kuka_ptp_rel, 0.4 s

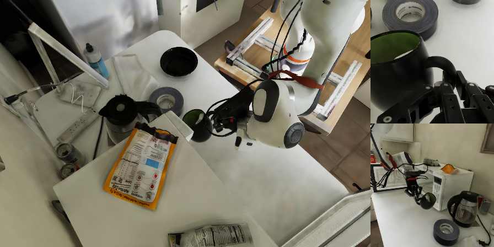R joints 15 10 -7 -141 -49 121 -33, 406 -85 145, -15 -68 -72, -98 22 -1, 13. Camera 812 92 922, -35 -29 -89, -64 77 0

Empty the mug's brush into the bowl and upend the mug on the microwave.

PTP_REL {A1 -6.53, A2 -4.48, A3 -5.63, A4 -1.28, A5 7.13, A6 4.51, A7 -14.82}
GRIP(0.0)
